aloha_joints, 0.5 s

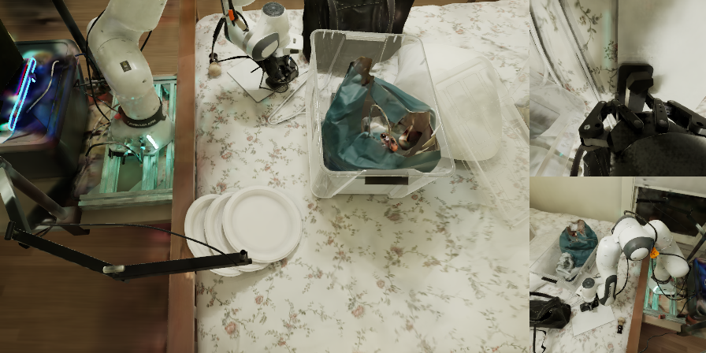R joints 27 38 3 -131 -9 179 3, 472 286 7, 15 11 -98, -59 81 0, 61. Camera 310 -715 1068, 4 46 -89, 100 -8 1
[0.463, 0.657, 0.045, -2.282, -0.161, 3.119, 0.045, 0.69]

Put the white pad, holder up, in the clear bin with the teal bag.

[0.353, 0.216, 0.186, -2.460, -0.070, 2.838, 0.003, 0.24]
